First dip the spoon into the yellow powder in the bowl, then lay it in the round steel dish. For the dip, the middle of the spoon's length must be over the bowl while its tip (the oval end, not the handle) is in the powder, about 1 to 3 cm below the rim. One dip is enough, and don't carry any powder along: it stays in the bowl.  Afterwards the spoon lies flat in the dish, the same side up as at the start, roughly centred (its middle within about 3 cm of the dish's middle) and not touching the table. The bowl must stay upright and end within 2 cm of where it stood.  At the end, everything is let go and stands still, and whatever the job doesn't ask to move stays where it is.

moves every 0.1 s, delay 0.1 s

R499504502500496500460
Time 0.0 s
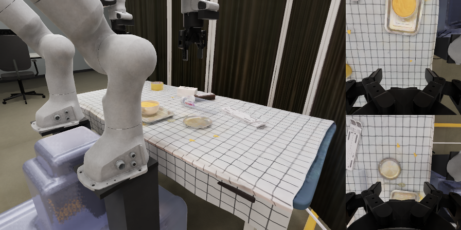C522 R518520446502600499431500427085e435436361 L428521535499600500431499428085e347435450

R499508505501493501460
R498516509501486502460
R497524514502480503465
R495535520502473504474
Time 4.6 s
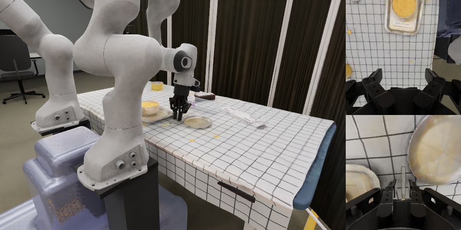C522 R504591470484598486564499423024e476436420 L428521535499600500431499428085e347435450

R499505497
R499503498
R499503498
R500502498
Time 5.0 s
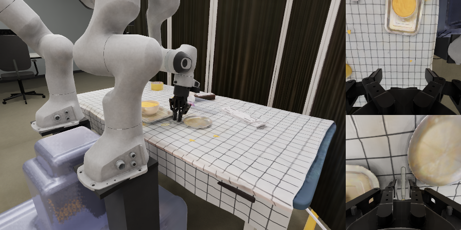C522 R503592470484598486564499423024e476437421 L428521535499600500431499428085e347435450

R500502498
R500502497
R500501497
R500501498
R500501498
R500501498
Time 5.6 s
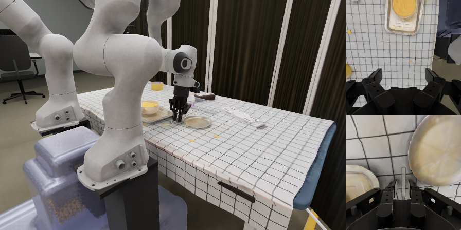C522 R503592470484598486564500423024e477437421 L428521535499600500431499428085e347435450

R500501498
R500501498
R500501498
R500501498500500500476
R500501498500500500476
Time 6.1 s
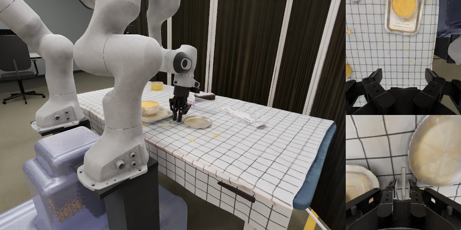C522 R503592470484598486564500423023e477437421 L428521535499600500431499428085e347435450

R500501497500500500479
R502501495500500500487
R502501495500500500492
R502501495500500500492
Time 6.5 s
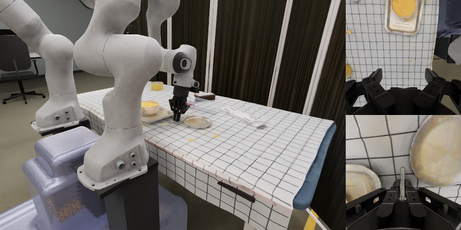C522 R503592471484598487565500424008e476437421 L428521535499600500431499428085e347435450

R502501495499500500492
R502501495
R502501495
R502501495
R502501495
R502491495
R502481495
R499461501501502498492
R495441509503503496492
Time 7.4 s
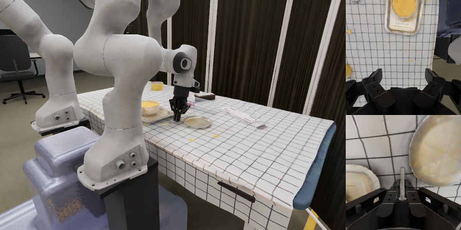C522 R504592470484598487564500424008e476436419 L428521535499600500431499428085e347435450

R488430520506507492492
R481427527508509489492
R477439524507509490492
R475453518505507492492
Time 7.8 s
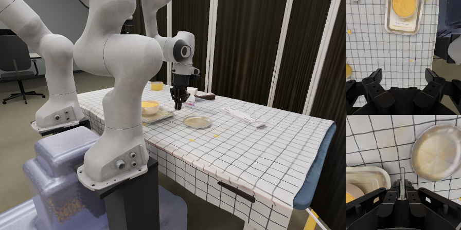C522 R504577476491599494560501420008e471432409 L428521535499600500431499428085e347435450

R481470508502505495492
R487482501499503498492
R491489498
R493492498
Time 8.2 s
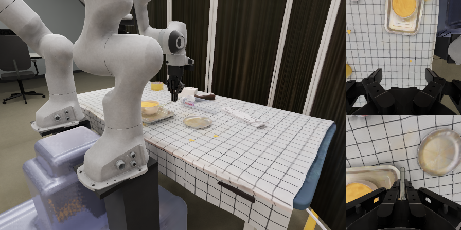C522 R500570480496600499557501418008e467429401 L428521535499600500431499428085e347435450

R493492499
R494491500
R494491501
R496492502
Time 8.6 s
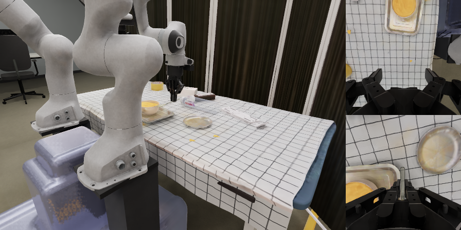C522 R499569479496600497556500417008e467429401 L428521535499600500431499428085e347435450

R498494503
R501497502
R502500501
R503502500
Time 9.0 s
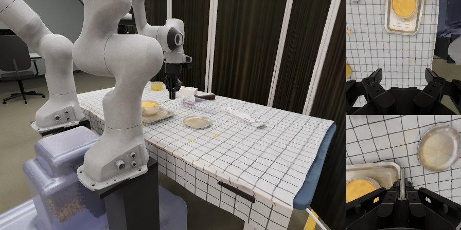C522 R498567480496600497556500417008e466429399 L428521535499600500431499428085e347435450

R502502500
R501502501
R500502501
R500502501
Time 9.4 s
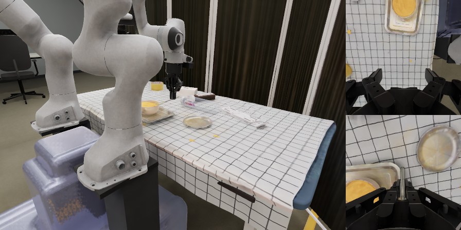C522 R499567479496600497556500417008e466429399 L428521535499600500431499428085e347435450

R500502501
R500502501
R501502501
R501502501
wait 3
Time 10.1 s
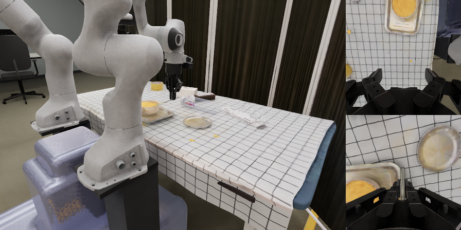C522 R499568480496600497556499417008e466429399 L428521535499600500431499428085e347435450

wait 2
R498497505503501497492
R495494511505502494492
R489489522509504488492
R482484531512506483492
R472478540516508478492
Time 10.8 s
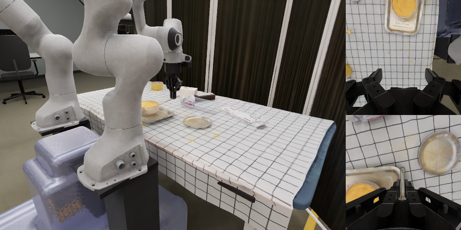C522 R499566483503600500555498417008e466429400 L428521535499600500431499428085e347435450

R465474544518509474492
R462478543520510473492
R463483540520510473492
R474488531517508480492
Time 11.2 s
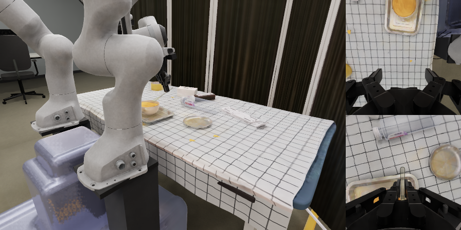C522 R490561496528595512550496414008e462429400 L428521535499600500431499428085e347435450

R476501522514508483492
R479514515512507484492
R484521507508506488492
R487523503506505492492
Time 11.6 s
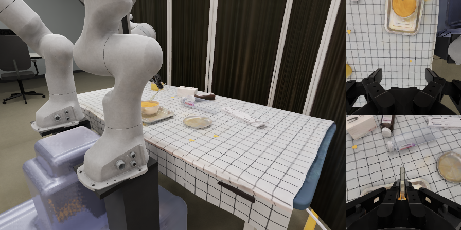C522 R482560502547585523546498411008e460429403 L428521535499600500431499428085e347435450

R491518501504504496492
R494512501503503497492
R496506501502503498492
R497503501502502499492
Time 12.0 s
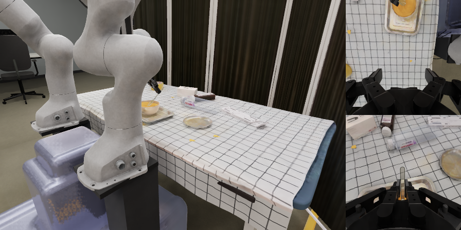C522 R480566502552582524544499410008e461431409 L428521535499600500431499428085e347435450

R497501501
R497501500
R497501500
R497501500
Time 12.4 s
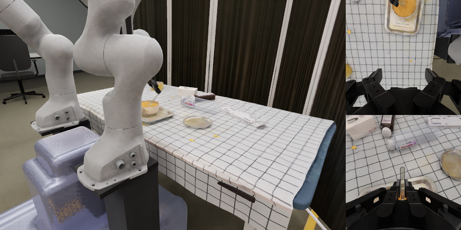C522 R480566503552581525543499410008e462431409 L428521535499600500431499428085e347435450

R497501499
R497501499
R499501499
hold
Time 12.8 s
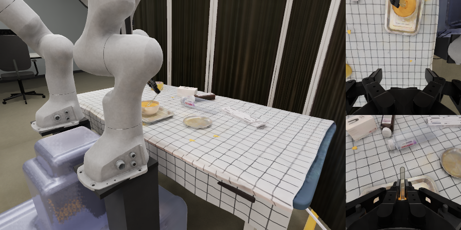C522 R479566503553581525542500409008e461431409 L428521535499600500431499428085e347435450

R502501500
R502501500
R502501500
hold
hold
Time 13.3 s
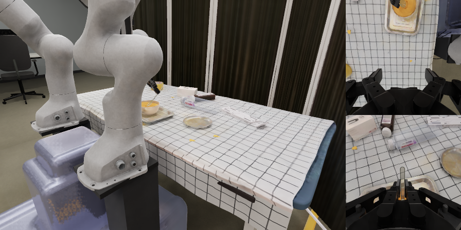C522 R479566503553581525542500409008e461431409 L428521535499600500431499428085e347435450

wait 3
R503492501499500501492
R506484503498500502492
R518473500496500506492
R529463497495499510492
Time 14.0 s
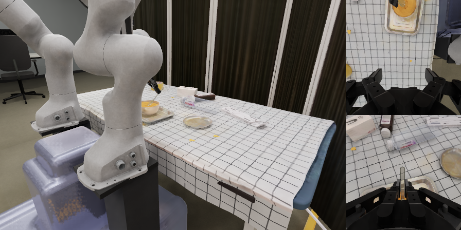C522 R481565503553582523541499409008e462431409 L428521535499600500431499428085e347435450

R546469484494499516492
R559478471494498520492
R567494456493498523492
R569506447492497524492
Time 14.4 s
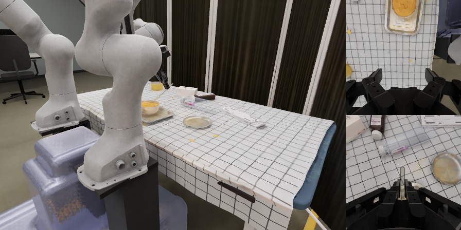C522 R495559500540591514540497408008e462429403 L428521535499600500431499428085e347435450

R567513445492497525492
R565515447493497525492
R563520450494497526492
R562526451492497526492
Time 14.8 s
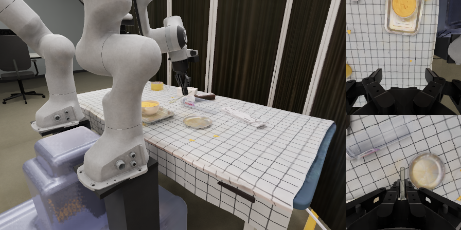C522 R517564482516599504540497408008e468429400 L428521535499600500431499428085e347435450

R552540462492497523492
R543551475493497520492
R526555490495497515492
R514555500497497511492
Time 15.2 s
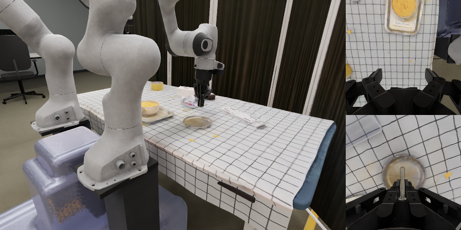C522 R532575467493600495540498408008e477432407 L428521535499600500431499428085e347435450

R506542507498498507492
R504529510500498504492
R504515512502499502492
R504506512504499501492
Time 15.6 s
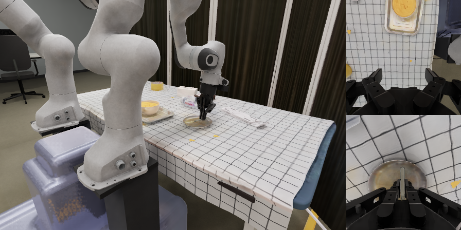C522 R534589465485598489541496409008e486439419 L428521535499600500431499428085e347435450

R504500510504499500492
R504497509504499500492
R503496508504499499492
R503496508504499499492
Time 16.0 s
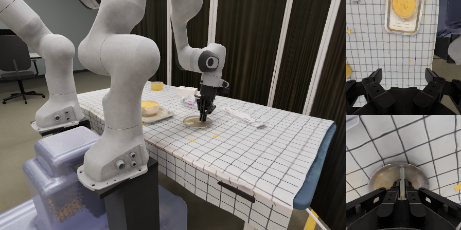C522 R534591466484598489542497409008e487440421 L428521535499600500431499428085e347435450

R503496507504499499492
R503496507504499499492
R502496507504499499492
R501497505503500500492
R500497503
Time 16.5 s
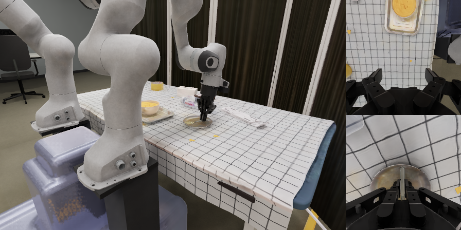C522 R535590467485598491542499409008e487440421 L428521535499600500431499428085e347435450

R500497501
R500498500
R499498499
R499498499
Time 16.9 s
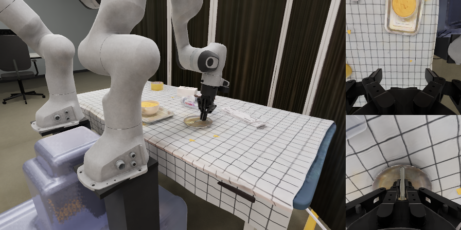C522 R535590468485599493542500409008e487440421 L428521535499600500431499428085e347435450

R499498499
R499499499
R499499498
R498500498
R498500498
R498500498
R498499498500500500540
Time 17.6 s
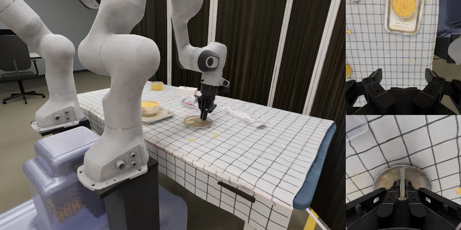C522 R535590468485599493542500409008e487440421 L428521535499600500431499428085e347435450

R499498498500500500540
R499489499500500500540
R500480499500500500540
R500461499500500500540
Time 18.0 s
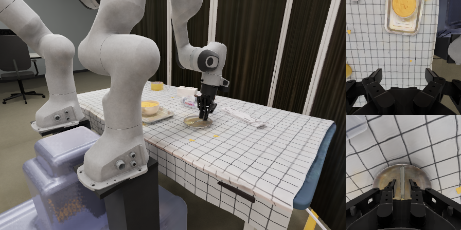C522 R535589468485599493542500409030e486439420 L428521535499600500431499428085e347435450

R499444498499500500540
R499434496498500500540
R499430494498501500534
R500443493498501499526
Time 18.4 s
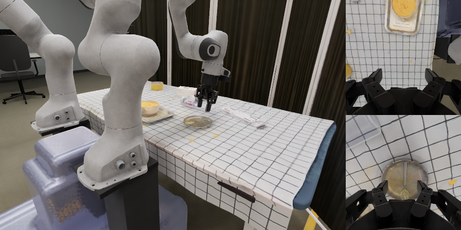C522 R535575470484599495543502410064e482435412 L428521535499600500431499428085e347435450

R500457492497501499517
R501477492496502499509
R501491492496502500500
R501500493496502500500
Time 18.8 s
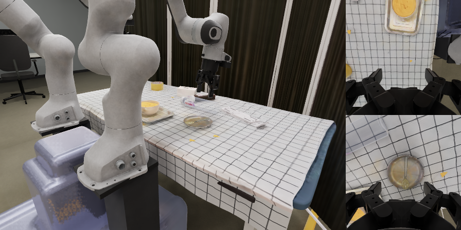C522 R534562470485599496544503410085e476431403 L428521535499600500431499428085e347435450

R502502493496502500500
R502502493496502500500
R502501494496502500500
R502501496496501500500
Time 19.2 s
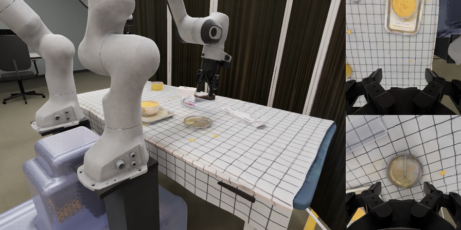C522 R534562469485599495543502410085e475431403 L428521535499600500431499428085e347435450

R502501498
hold
R501500503
R501500504
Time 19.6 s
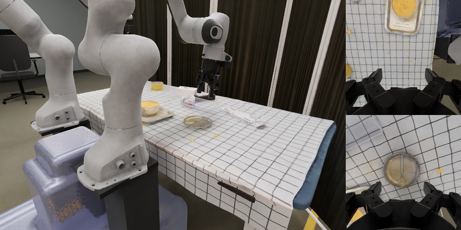C522 R534562467485599493542500409085e475431403 L428521535499600500431499428085e347435450

R501500504
R501501503
R501501501
hold
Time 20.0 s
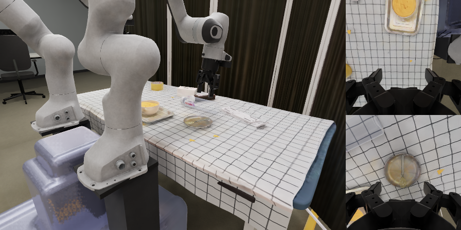C522 R535562468485599492542500409085e476431403 L428521535499600500431499428085e347435450

hold
hold
hold
hold
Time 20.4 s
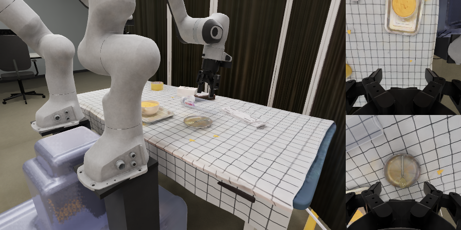C522 R535562468485598492542499409085e476431404 L428521535499600500431499428085e347435450

hold
hold
hold
hold
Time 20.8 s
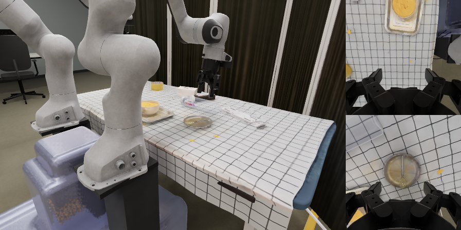C522 R535562468485598492542499409085e476431404 L428521535499600500431499428085e347435450

hold
hold
hold
hold
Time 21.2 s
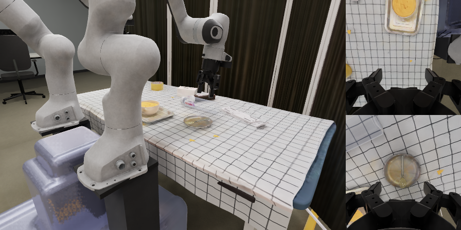C522 R535562468485598492542499409085e476431404 L428521535499600500431499428085e347435450

hold
hold
hold
hold
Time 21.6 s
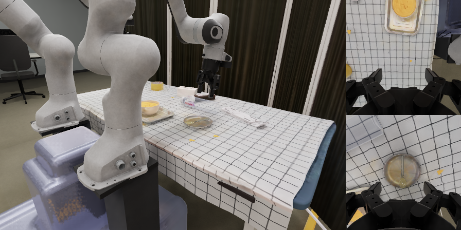C522 R535562468485598492542499409085e476431404 L428521535499600500431499428085e347435450

done
